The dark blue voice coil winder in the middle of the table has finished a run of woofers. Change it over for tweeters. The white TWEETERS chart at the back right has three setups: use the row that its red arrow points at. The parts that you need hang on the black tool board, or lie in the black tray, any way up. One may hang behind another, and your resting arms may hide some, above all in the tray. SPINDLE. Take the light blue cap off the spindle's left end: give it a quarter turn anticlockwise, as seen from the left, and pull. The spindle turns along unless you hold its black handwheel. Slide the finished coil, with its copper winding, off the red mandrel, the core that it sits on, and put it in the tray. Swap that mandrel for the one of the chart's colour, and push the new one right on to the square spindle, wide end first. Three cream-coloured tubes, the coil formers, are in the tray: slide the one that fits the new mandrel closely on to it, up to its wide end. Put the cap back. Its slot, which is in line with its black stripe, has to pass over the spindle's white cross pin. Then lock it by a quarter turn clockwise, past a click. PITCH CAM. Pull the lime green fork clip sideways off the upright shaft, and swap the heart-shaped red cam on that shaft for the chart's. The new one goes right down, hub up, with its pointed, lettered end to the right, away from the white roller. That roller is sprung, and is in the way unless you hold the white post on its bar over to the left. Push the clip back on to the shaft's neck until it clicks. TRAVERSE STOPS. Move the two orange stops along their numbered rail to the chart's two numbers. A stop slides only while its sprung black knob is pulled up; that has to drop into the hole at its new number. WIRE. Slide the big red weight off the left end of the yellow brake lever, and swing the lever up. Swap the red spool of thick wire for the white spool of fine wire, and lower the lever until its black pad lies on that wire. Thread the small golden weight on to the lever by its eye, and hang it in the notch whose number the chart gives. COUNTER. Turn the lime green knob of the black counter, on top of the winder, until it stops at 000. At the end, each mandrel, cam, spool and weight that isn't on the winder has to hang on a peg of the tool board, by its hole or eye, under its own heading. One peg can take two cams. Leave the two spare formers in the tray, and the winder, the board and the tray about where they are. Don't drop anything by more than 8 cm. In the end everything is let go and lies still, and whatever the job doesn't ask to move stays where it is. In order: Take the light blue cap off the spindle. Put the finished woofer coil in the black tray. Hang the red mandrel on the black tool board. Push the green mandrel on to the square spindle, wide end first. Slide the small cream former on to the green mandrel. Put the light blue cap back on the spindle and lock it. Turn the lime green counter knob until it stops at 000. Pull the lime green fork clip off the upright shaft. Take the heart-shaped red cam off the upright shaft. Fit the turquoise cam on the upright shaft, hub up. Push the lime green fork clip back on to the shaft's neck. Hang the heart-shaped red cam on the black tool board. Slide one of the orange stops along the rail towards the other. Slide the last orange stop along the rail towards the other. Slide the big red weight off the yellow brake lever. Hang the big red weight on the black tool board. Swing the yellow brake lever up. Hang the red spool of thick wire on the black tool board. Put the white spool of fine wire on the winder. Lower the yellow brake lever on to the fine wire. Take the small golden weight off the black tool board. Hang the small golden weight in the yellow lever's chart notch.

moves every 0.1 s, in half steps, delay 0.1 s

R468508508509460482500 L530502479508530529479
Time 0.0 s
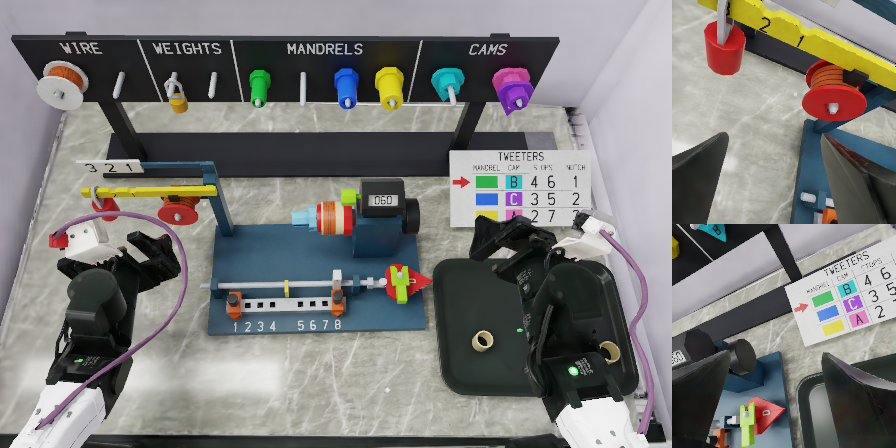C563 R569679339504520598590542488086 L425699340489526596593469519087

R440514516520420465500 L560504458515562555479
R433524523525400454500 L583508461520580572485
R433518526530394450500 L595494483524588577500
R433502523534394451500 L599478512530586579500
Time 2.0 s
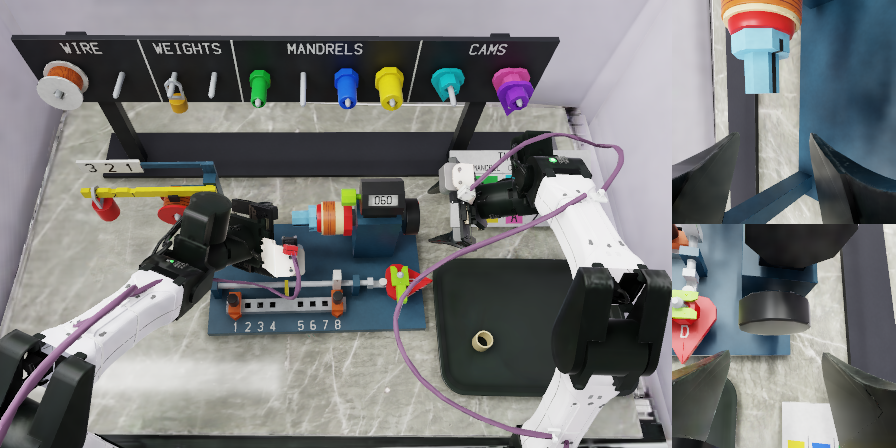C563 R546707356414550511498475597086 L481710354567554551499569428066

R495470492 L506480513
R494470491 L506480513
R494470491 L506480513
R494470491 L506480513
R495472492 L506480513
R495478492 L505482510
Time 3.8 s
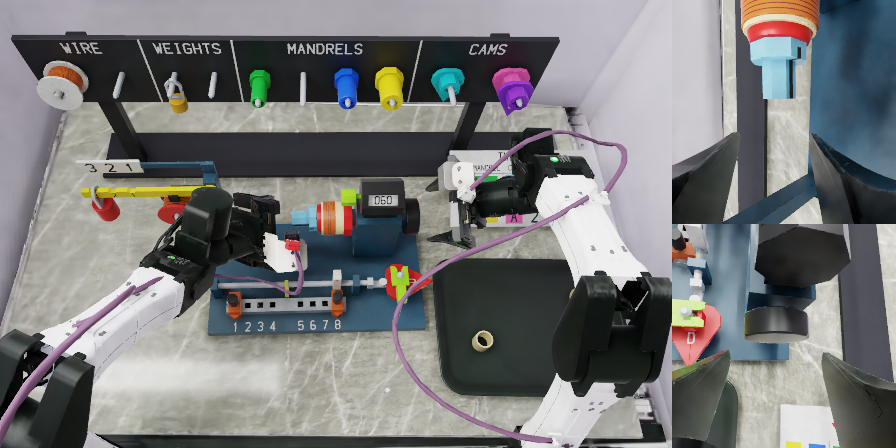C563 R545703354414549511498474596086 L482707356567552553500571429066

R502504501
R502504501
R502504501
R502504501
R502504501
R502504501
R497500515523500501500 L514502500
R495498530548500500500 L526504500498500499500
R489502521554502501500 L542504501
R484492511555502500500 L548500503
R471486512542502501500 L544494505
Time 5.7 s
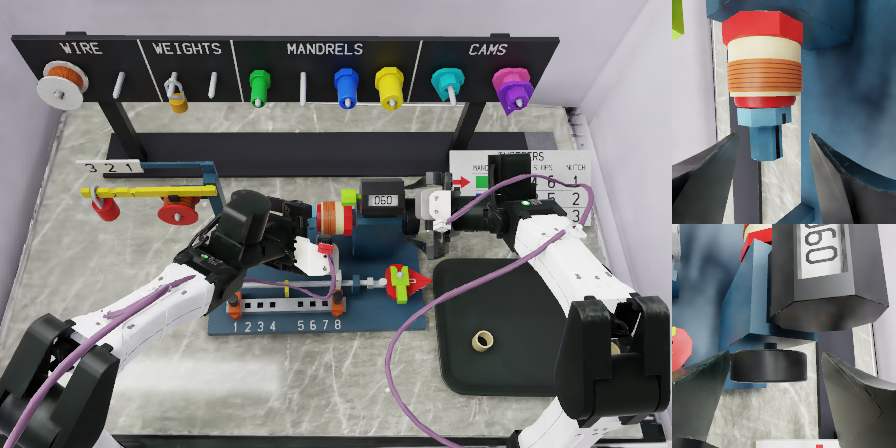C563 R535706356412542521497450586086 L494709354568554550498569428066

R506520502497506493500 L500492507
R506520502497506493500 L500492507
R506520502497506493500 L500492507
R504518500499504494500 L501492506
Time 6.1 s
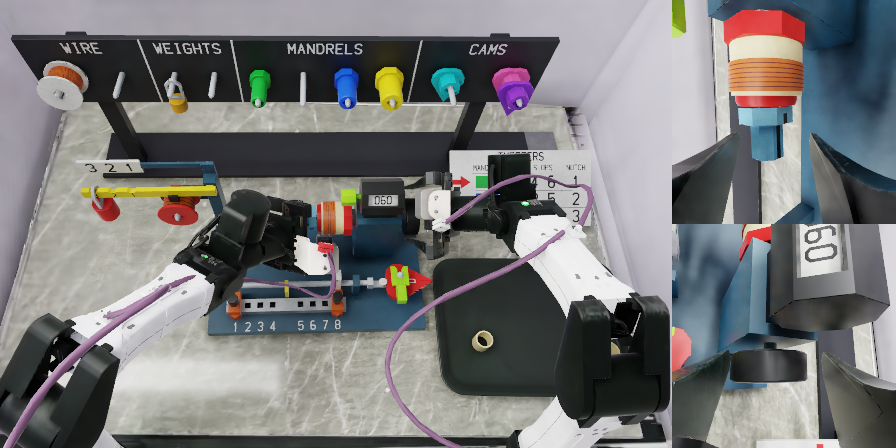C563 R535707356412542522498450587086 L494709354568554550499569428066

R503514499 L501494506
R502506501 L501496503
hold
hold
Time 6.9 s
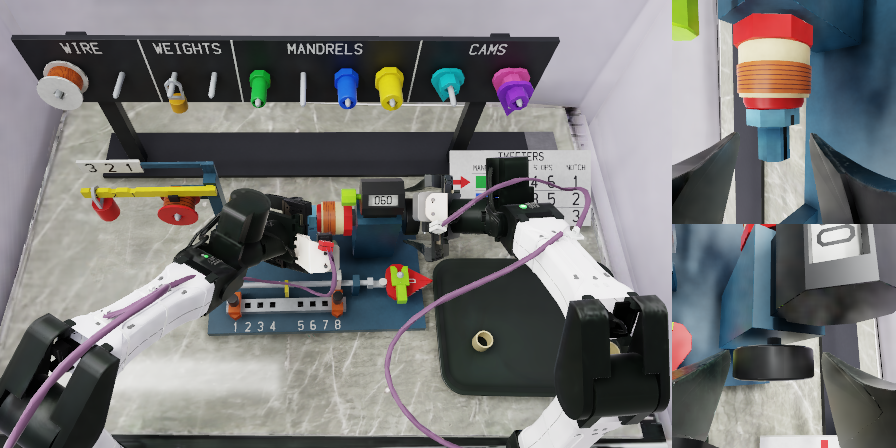C563 R536709356413544523498450587080 L494708355568552551500570429060

R498500499500500500460 L498502499500500500460
R500498500500500500460 L498502499500500500473
R500498500500500500460 L498502499500500500475
R500498500500500500460 L498502499500500500475
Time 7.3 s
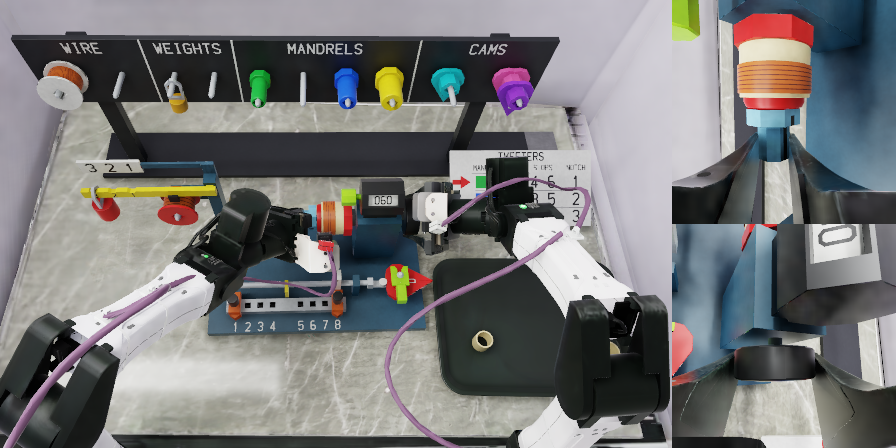C563 R536709356413544523498451587064 L494708355568552551500570429026

L498502499500500500475
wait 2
R499494509507500500490 L499506494497502501490
R499488516512500500490 L498512492494502501490
R499474523538500501490 L494516487480502501490
R498462532564498501490 L490522482467502503490
R499456531585498500490 L492522478457504501490
R498450529594498501490 L491522477451504502490
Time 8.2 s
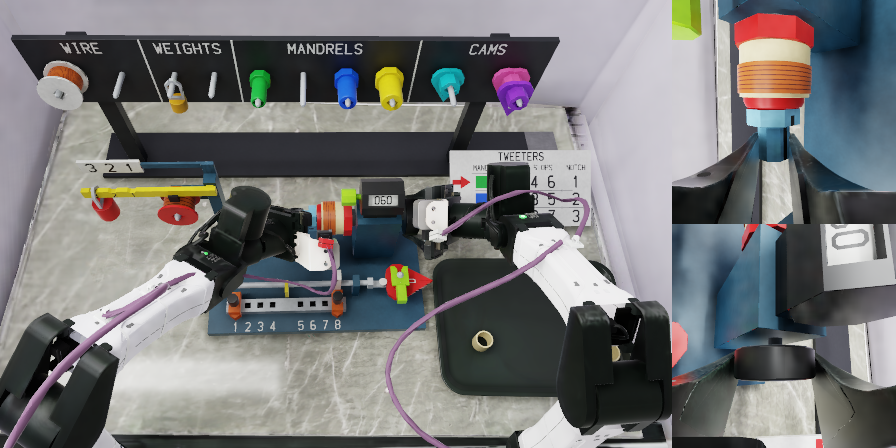C563 R536709356413541528498441581064 L494708355568554549500567426026

R498448525600498500490 L492520476450504501490
R499448523600500500490 L490518475448502500490
R500450519600500500490 L490518475448502500490
R499450513598500499490 L491516473448500500490
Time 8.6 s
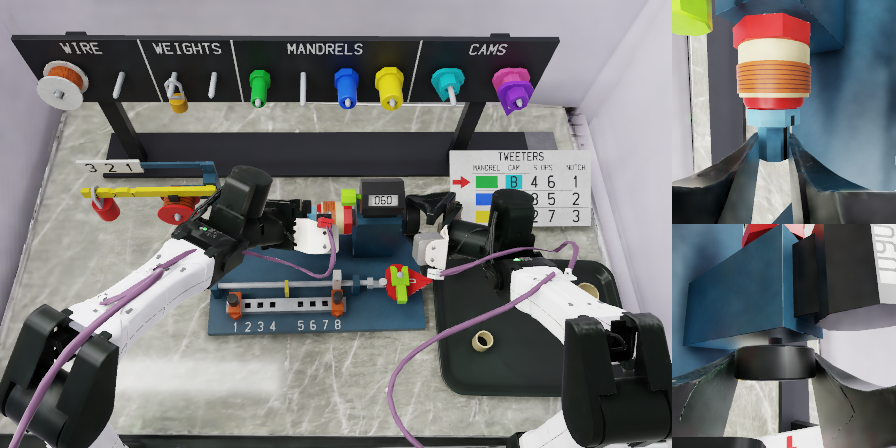C563 R536709356413528541499417555064 L494708355569562538499553415026

R499454509597498501490 L490514475450500501490
R500456504594498501490 L492512476450500501490
R500466500583498501490 L491510480455502500490
R499478497569498500490 L494506484462502499490
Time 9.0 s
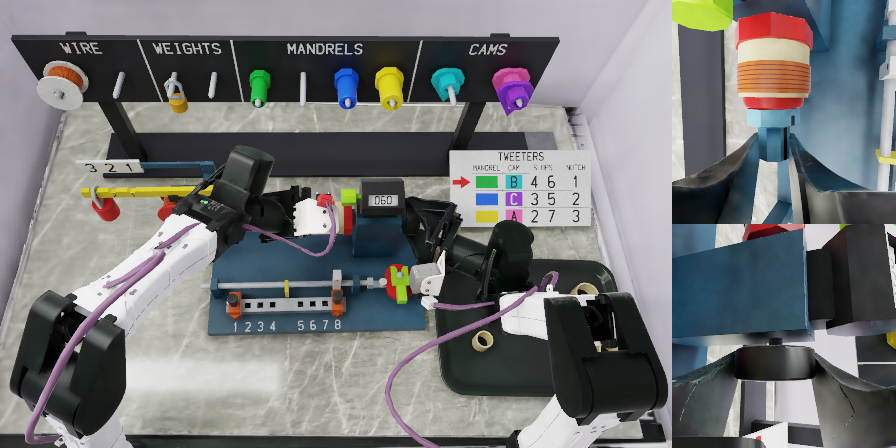C563 R536709357413511548500403522064 L494708355569567527500537407026

R499488497546498499490 L498504489474502500490
R499498497526500500490 L503502495484502502490
R499500497514500500490 L503502495490502501490
R499500497510500499490 L502502497493502500490
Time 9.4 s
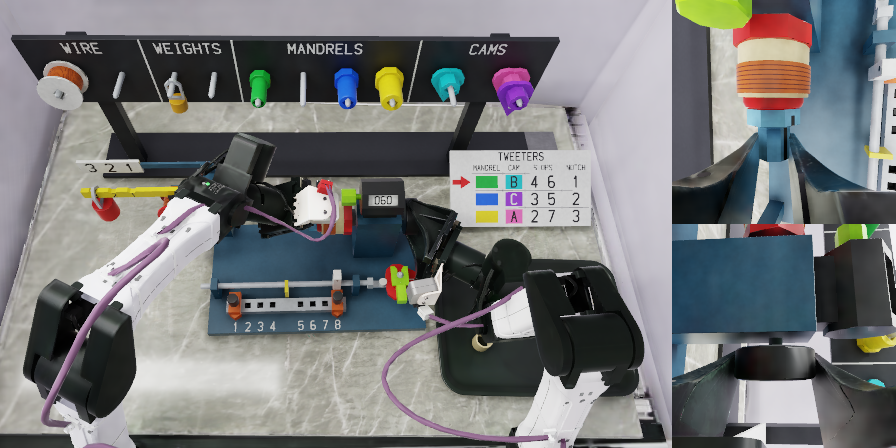C563 R536709357413501549500400503064 L494708355569570520500528404026

R499500497507500500490 L502502497
L502502497
L502502497
L502502497
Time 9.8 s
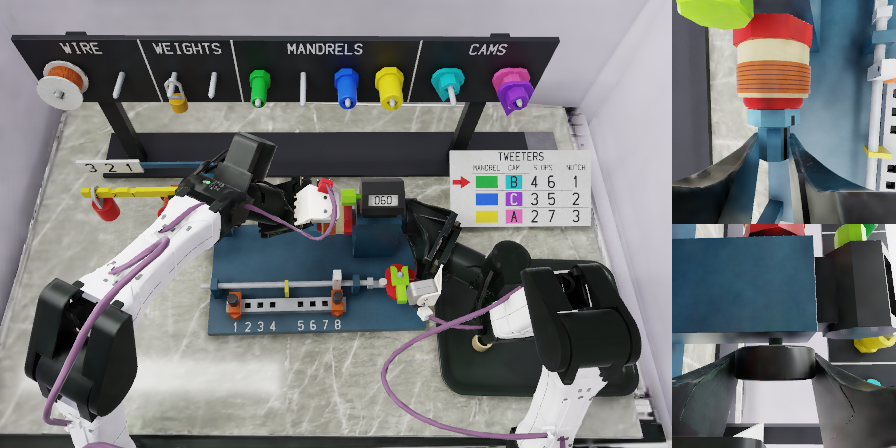C563 R536709357413500549500400502064 L494708355569570520500527404026

L502502497
L502502497
L502502497
L502502497
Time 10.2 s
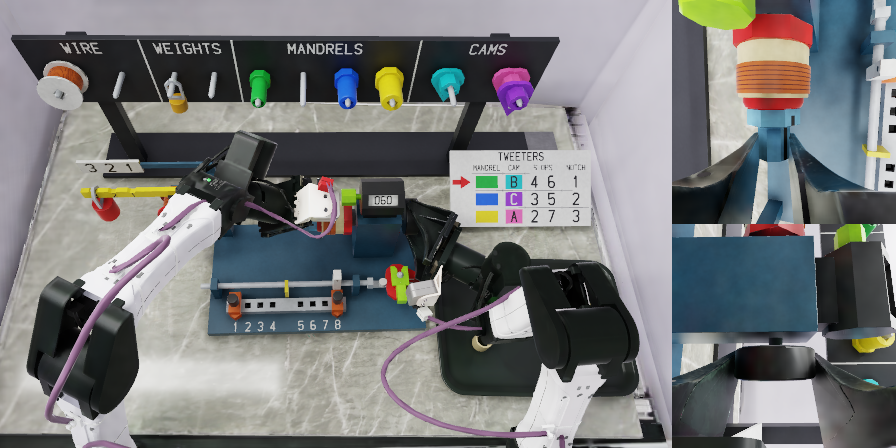C563 R536709357413500549500400500064 L494708355569570519500525403026

L502502497
L502502497
L502502497
L502502497
hold
R499500497500498500523 L491502492502502501490
R499500497500498500523 L481504485502506501490
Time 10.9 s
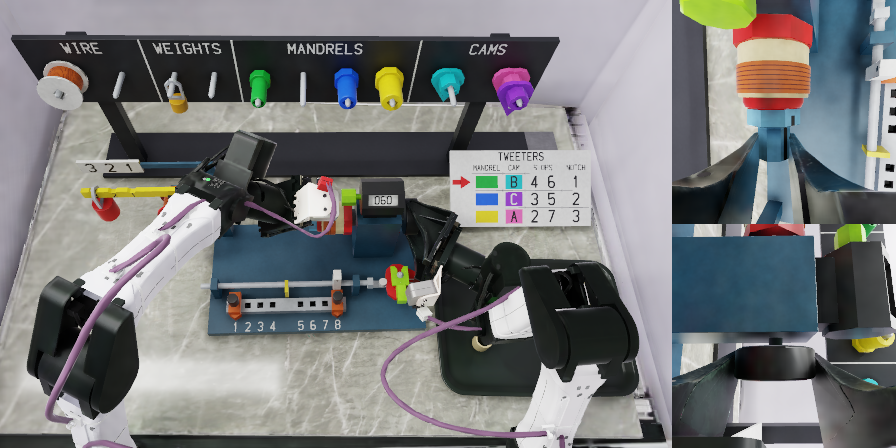C563 R536709357413500549500400500064 L494708355569570518500525403026

R499500497500498500522 L469504485
L460504484
R501502503 L451498492503498499490
R499502502498498499500 L442492501507490497490
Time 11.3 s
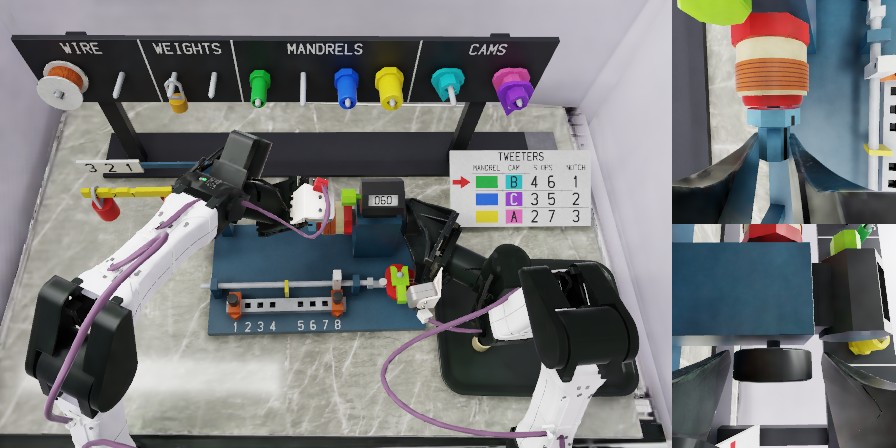C563 R536708356412499548500400499085 L493708355572568516497526403026

R521494490501496498500 L440500485499470483490
R540486478504496498500 L447506471493454467490
R556488472 L459522468484440459490
R566490471 L481522485479436451490
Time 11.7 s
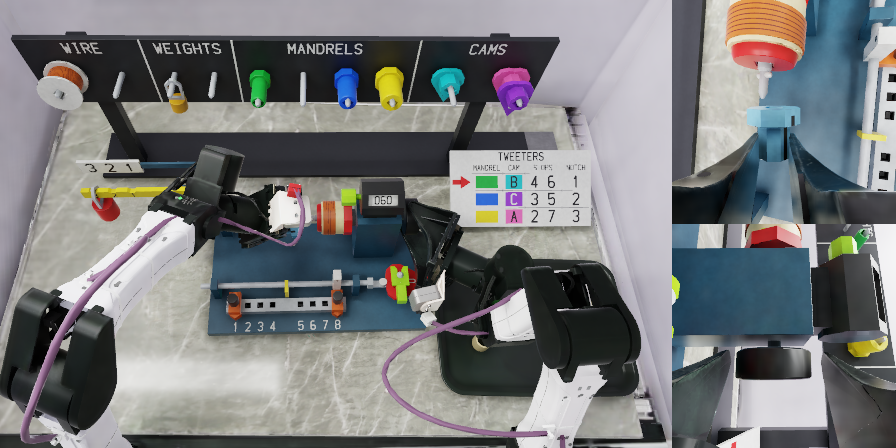C563 R537708354411499546500400499085 L485713351574564522512521403026

R550488478503502499500 L515520521485440452490
R536488485 L531526544488444456490
R520480494506502499500 L527538543493458470490
R514476500508502498500 L513564528494470484490
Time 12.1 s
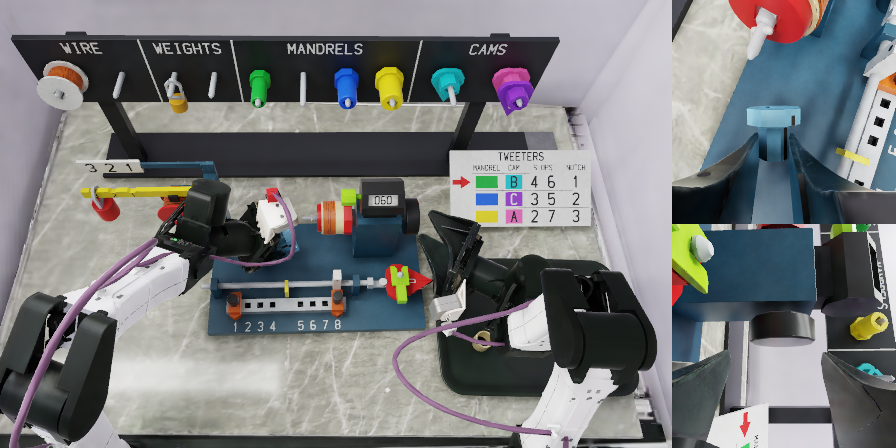C563 R544710351412500547500400502085 L485722351577554534539503408026

R513478501507504500500 L501558506496482495490
R513480501507504500500 L497536501500490500490
R509488504504504500500 L495504511506492499490
R506494506503504499500 L491498513503492499490
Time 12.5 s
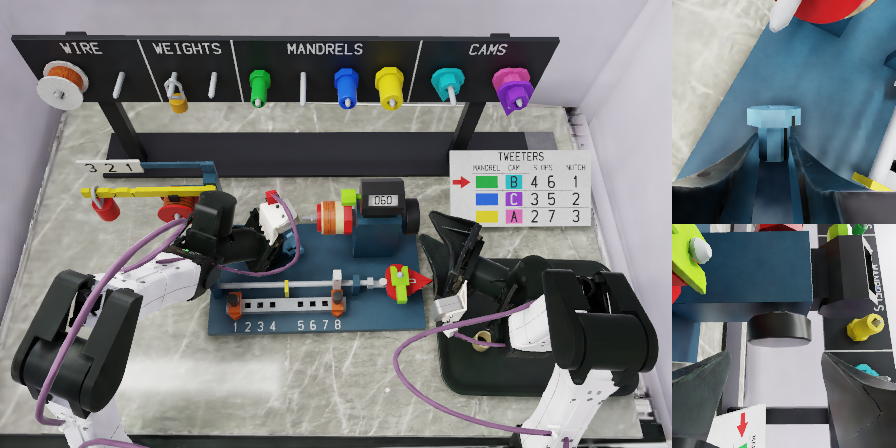C563 R544709350411500546500400500085 L486730352577551537545497411026

R504496505 L492498509502492501490
R504496505 L491500506502494501490
R506496506 L494500506
R507496504 L492500505502494501490
R507496504 L494498506
R504496505 L493500503
R502496504 L493500503
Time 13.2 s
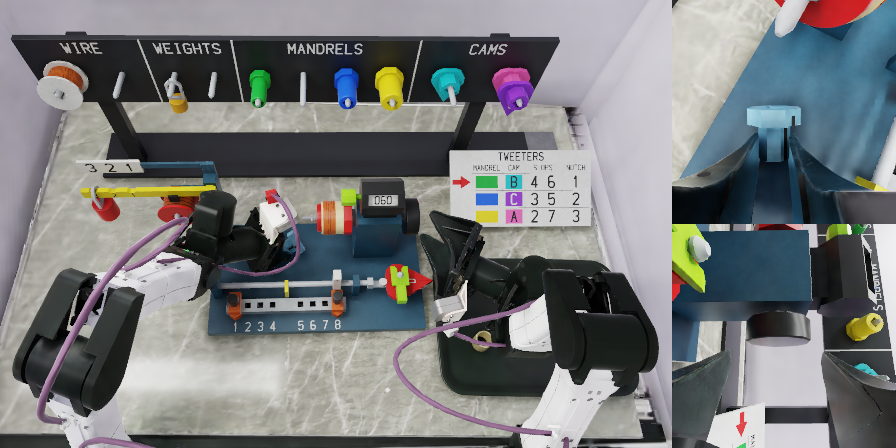C563 R545709350412500547500400500085 L486730353577551538546497411026

R502496504 L495500504
R502496504 L493500503
R502496504 L494500501
R502496501
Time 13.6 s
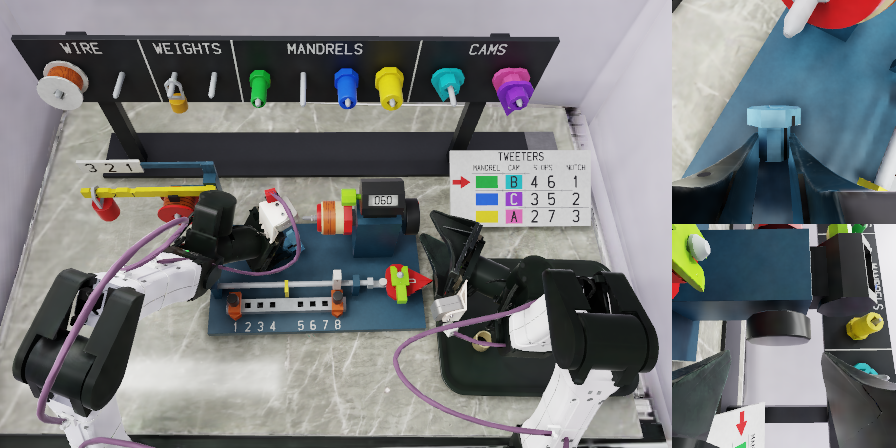C563 R545709351412500547500400500085 L486730354577551539547498412026

hold
hold
hold
hold
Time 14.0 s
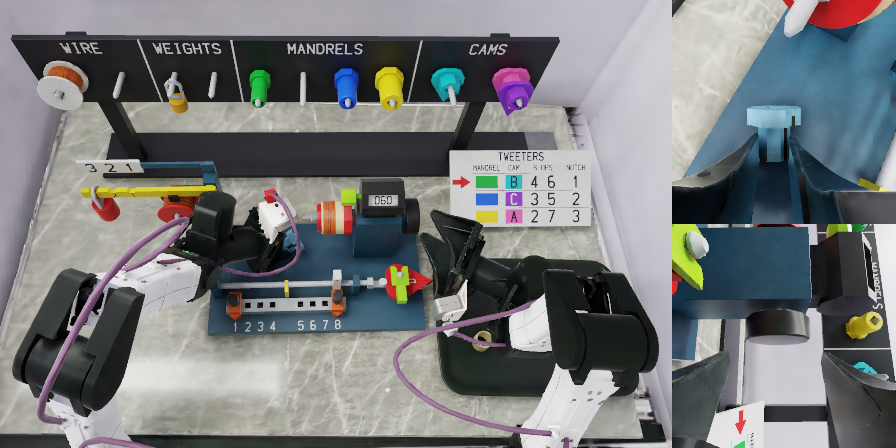C563 R545709351412500547500400500085 L486730354577550540547498412026

hold
hold
hold
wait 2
R504516483483520494500 L498500499499500502532
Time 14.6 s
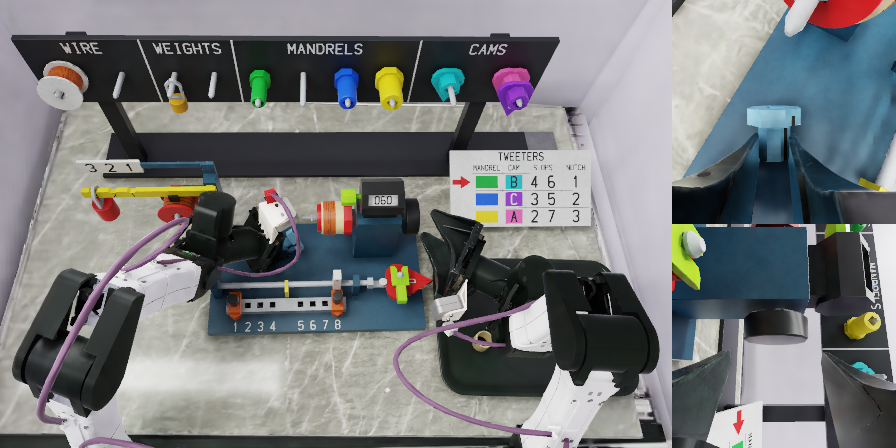C563 R545709351412499547500400499085 L486730354576550540547498412026

R506528466467538488500 L499500497499500502532
R507528441460548484500 L499500497499500502530
R503528433460548481500 L502496497
R514542430454550480500 L499484494501504498500
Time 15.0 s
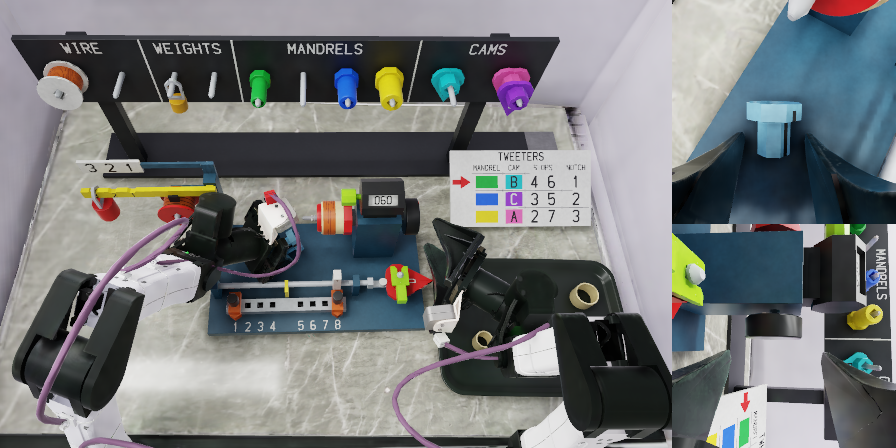C563 R545706344420507559497400507085 L485731353575552540549498413057

R521554428449552479500 L494472491501506498500
R521540435455554481500 L483452482498506499500
R522530440460556481500 L476434475501508498500
R516522453463558483500 L472418455498508499500
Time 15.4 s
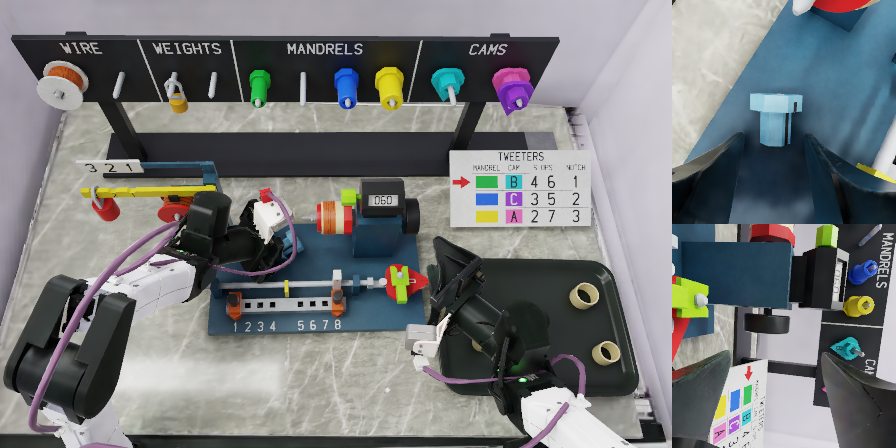C563 R543700332434516573492401514085 L482728352574554541550497413057

R514514464467560485500 L470412440498508499500
R499506480468558487500 L464406420496504500500
R490500493473558487500 L459404405494498501500
R476502504474556488500 L454404401493494500500
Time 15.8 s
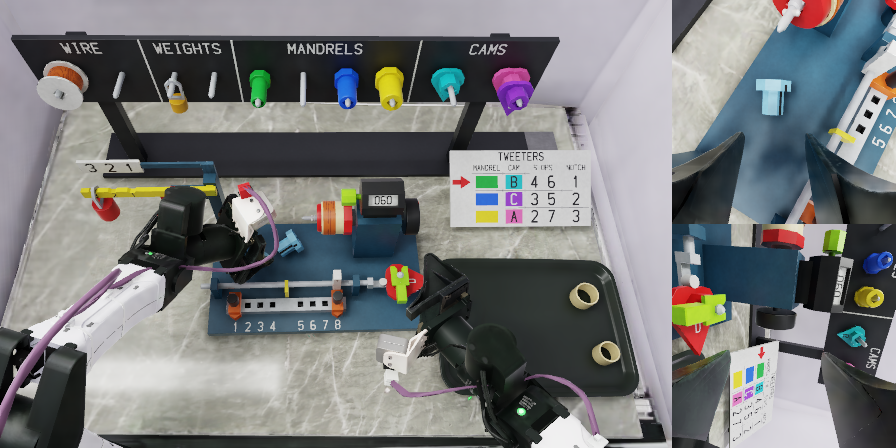C563 R539698325449529581489404526085 L475713345573553543551500414057

R467504510476554489500 L452404405496492500500
R456504519479554489500 L438420422498482499500
R448502528480552490500 L426436433500474500500
R439506539480552490500 L410458451504464500500
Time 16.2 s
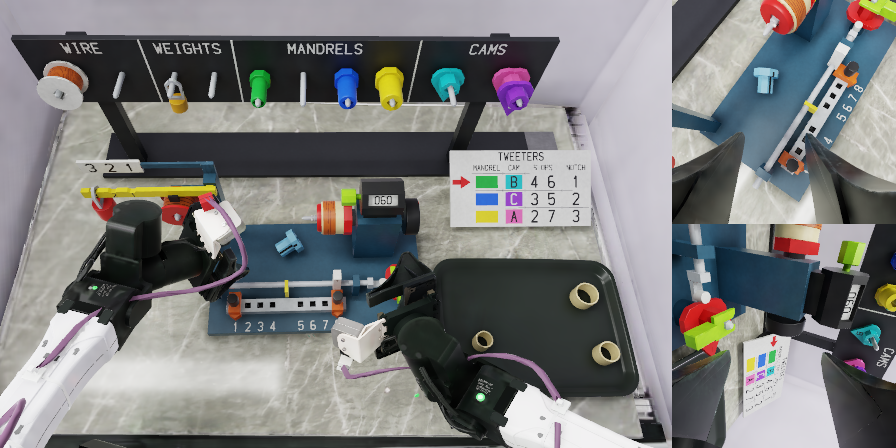C563 R530699325469542585486409540085 L467693332571549551556505417057

R433512545482550488500 L397466467512456500500
R431516548481548485500 L378484486519446500500
R429520547479548484500 L364492500524438499500
R426518548479546484500 L370502506524442499500
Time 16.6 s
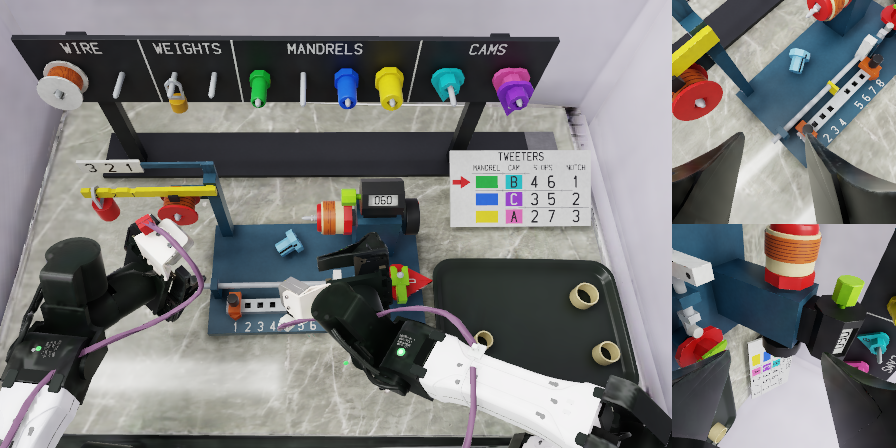C563 R517699334489552585489415551085 L449687326556543571574512434057

R424516548481544485500 L381502514524446499500
R433516540486536489500 L418496516519464500500
R444516531490528493500 L446494517514476500500
R470532531493514496500 L475488517510488499500
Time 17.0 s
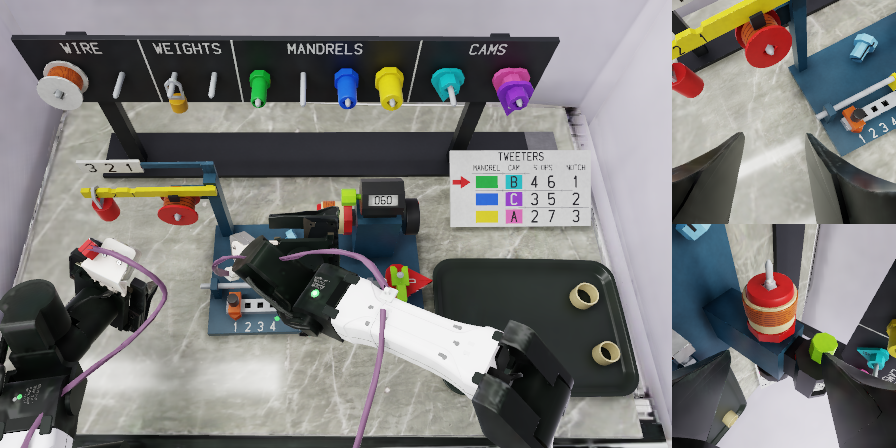C563 R502698344506558581497419559085 L431690325533537587589517458057

R483542541494506498500 L490490515508496498500
R500542529495504497500 L499492516506500499500
R506536520495502497500 L504498517504502498500
R501524513 L504498517
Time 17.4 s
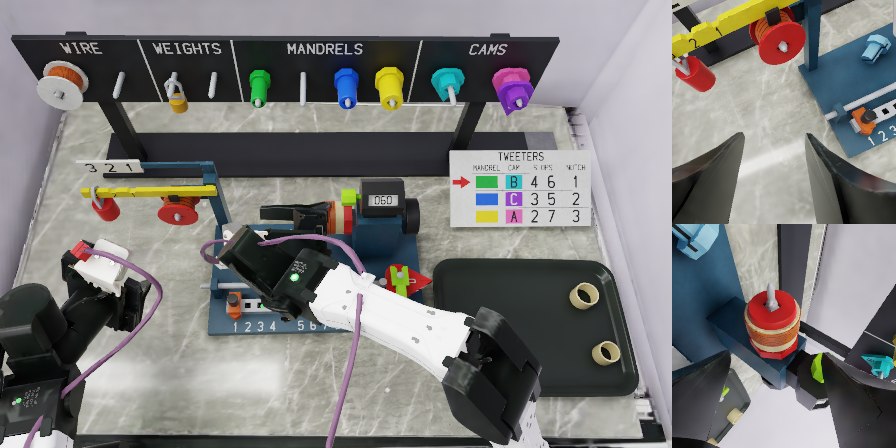C563 R501701347510561579498421561085 L429690325530536588591518461057

R494520506 L504498517
R492520505 L504494517
R492520505 L505492515
R492520505 L505492515
R492520505 L505492515
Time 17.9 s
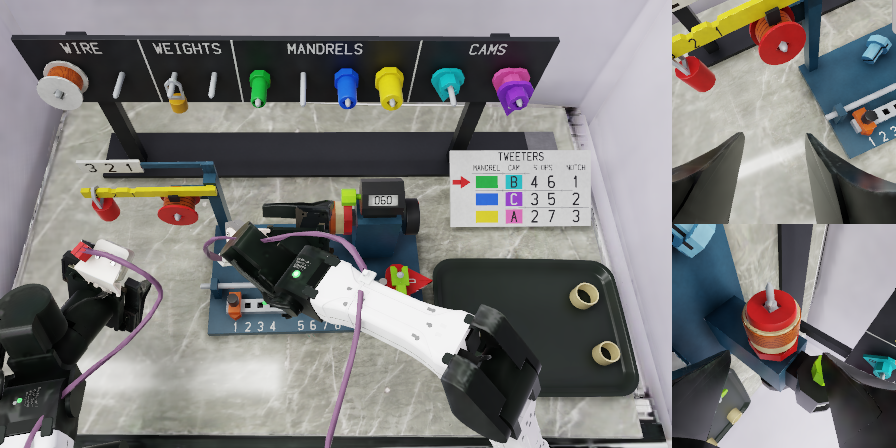C563 R501701348510561579498421561085 L429690325530536588591518462057

R493520503 L503492514
R496520502 L503494509
R499518502 L502492504
R499514502 L504492500
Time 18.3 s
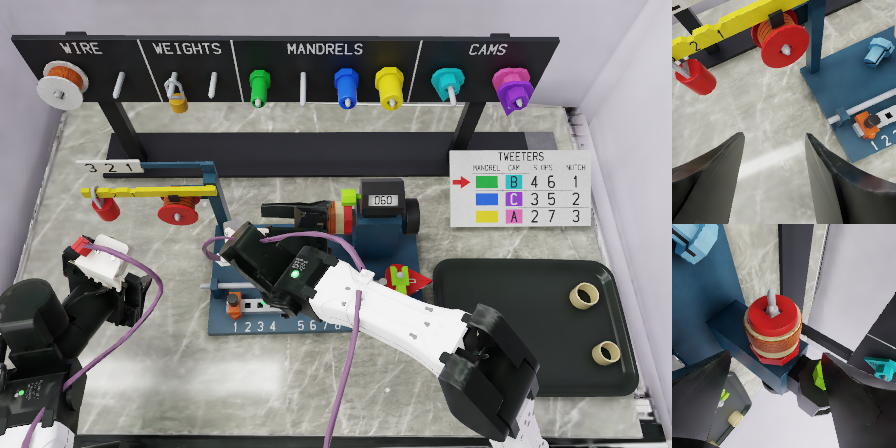C563 R500703348509561579498421561085 L428691327530536588591517462057

R500506500 L503492499
L504494498
L504496498
L503496499
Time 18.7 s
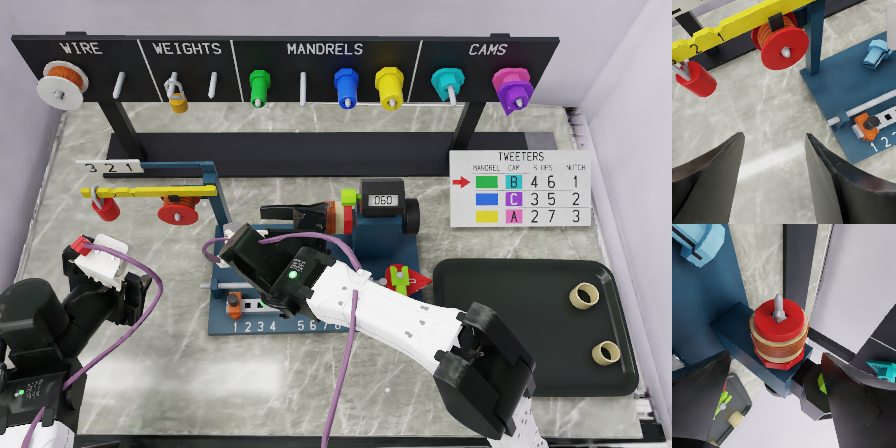C563 R500704348510561578498422562085 L429690327531535588591517462057

hold
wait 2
R503504514
R504510527503502499500
R506520539
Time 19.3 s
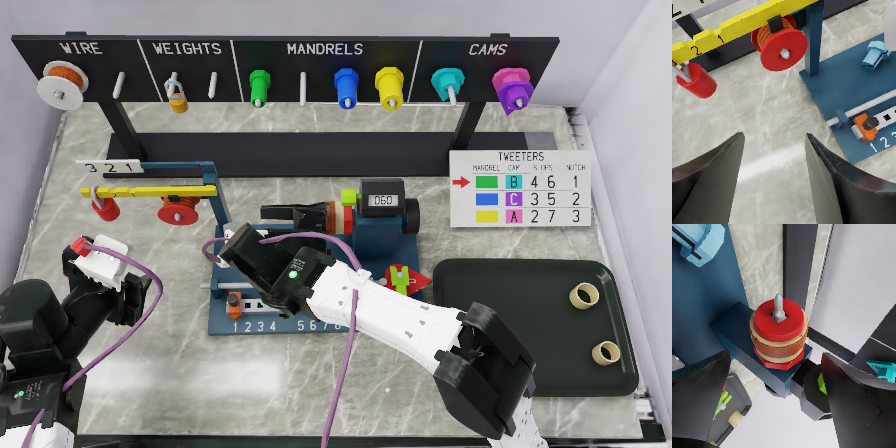C563 R500704349510561578498421562085 L429690327531535589591517461057

R504528545
R501528543
R499522538
R497514527
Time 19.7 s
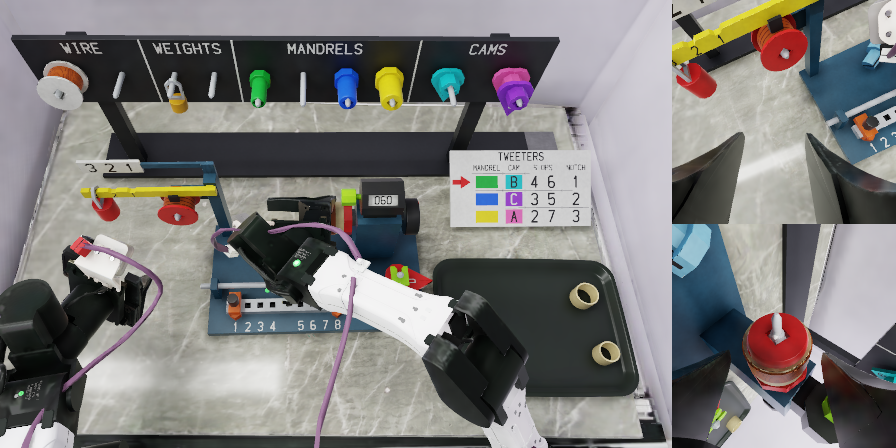C563 R502709355512561578497421562085 L429690327531535589591517461057

R497510519501498503500
R496508509
R497508505
R495504504
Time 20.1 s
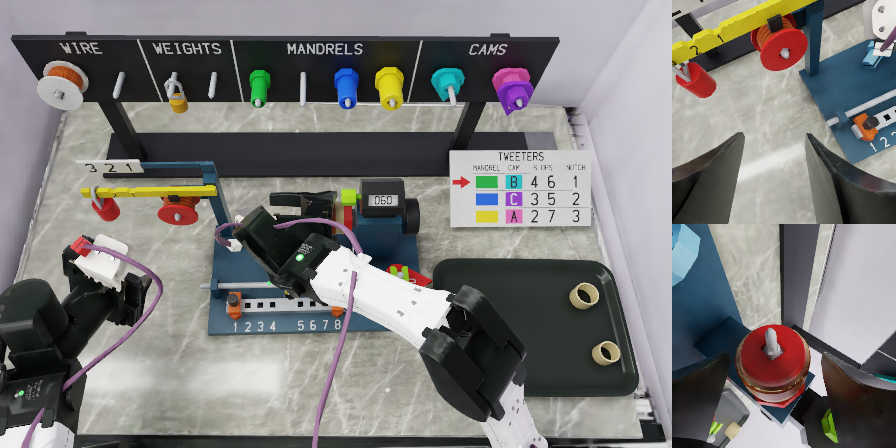C563 R503710357512561578498421562085 L429690327531535588591517461057

R495502504
R496502502
R496502502
hold
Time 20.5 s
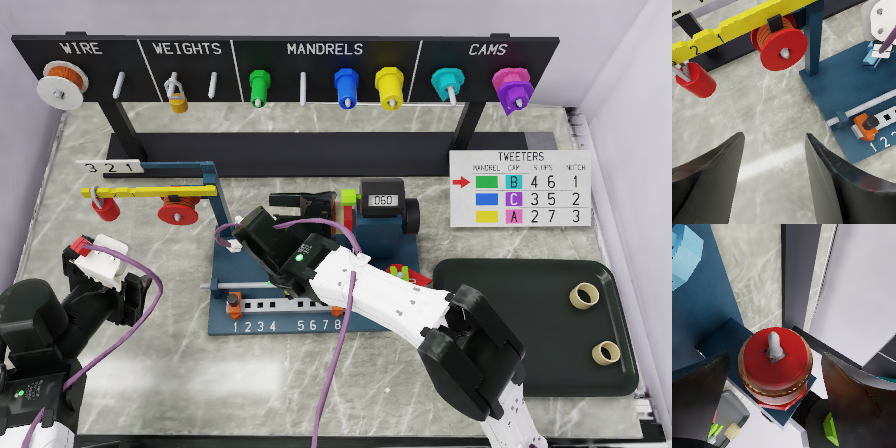C563 R502711357511561578498421562085 L429690327531535588591517461057

hold
hold
hold
hold
R500498500500500500460
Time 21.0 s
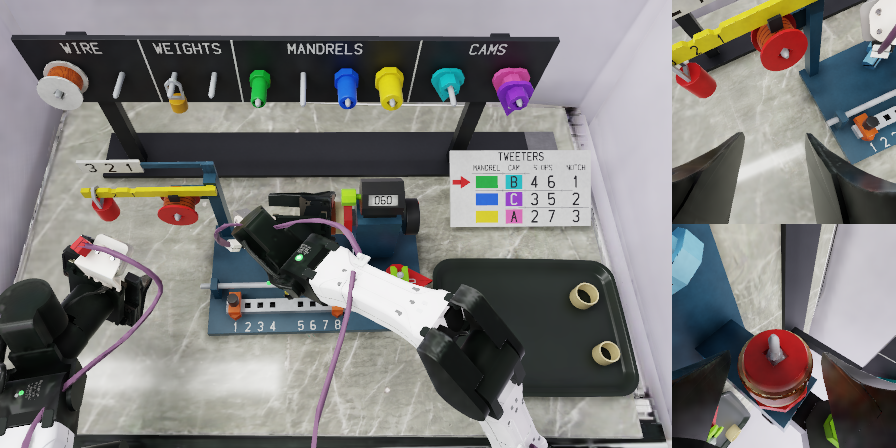C563 R502711358511561578498421562085 L429690327531535588591517461057

R500498500501500498460
R500498500501500498460
R500498500500500500460
R500498500500502500460
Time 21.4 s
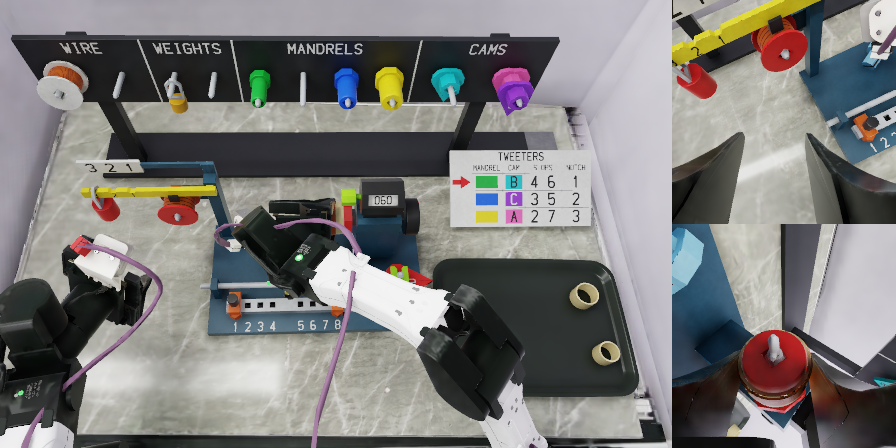C563 R502711358511561578498421562060 L429690327531535589591517461057

R500498500500502500460
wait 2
R503498499
hold
R490498493501502498490
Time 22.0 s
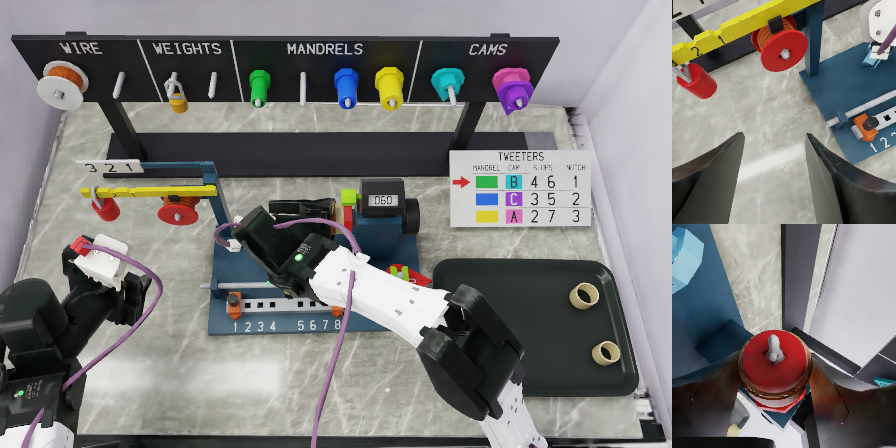C563 R502711358511561578498421562060 L429690327531535589591517461057

R478496486501504498490
R468496487
R464496489
R460496488
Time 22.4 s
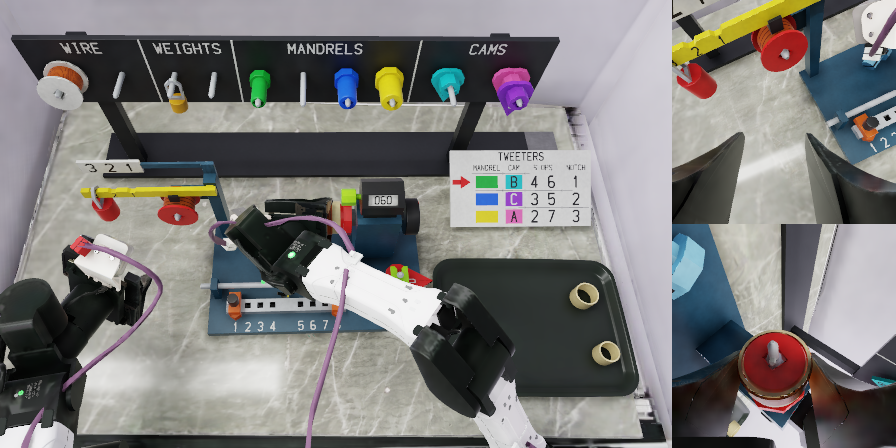C563 R500711358513561578497422562060 L429690327531535589591517461057

R463496488
R462496489
R460496488
R463496488
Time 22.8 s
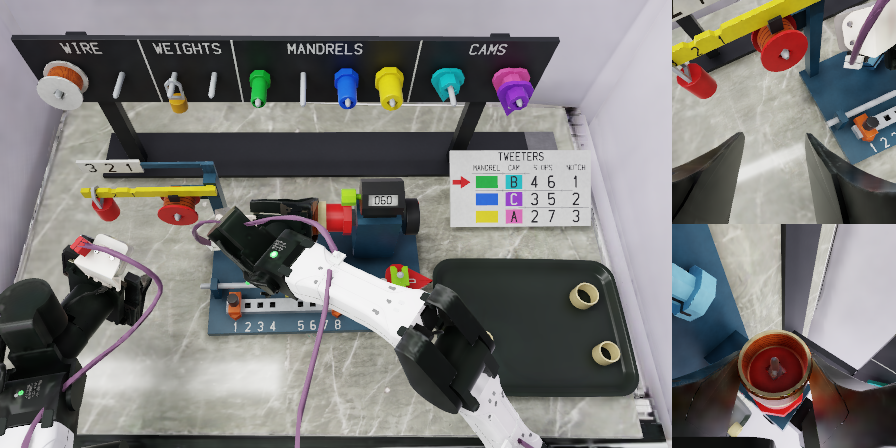C563 R494711358513561578498422562060 L429690327531535589591517461057

R464496489
R476498496502500501490
R484498502502498501490
R494496498
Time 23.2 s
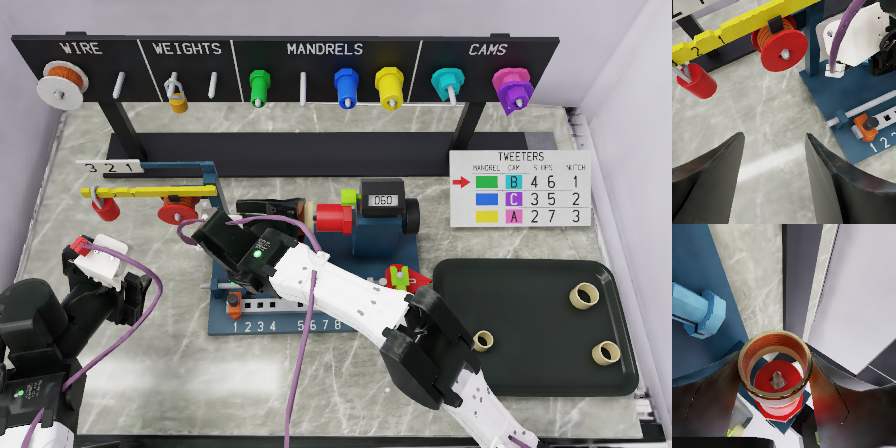C563 R489712358513562578498422562060 L429690327531535589591517461057

R494492498
R494492498
R494492498
R494492498
R494492498
R494492498
R494492498
R494492498
R494492498
R495492497
R497492498
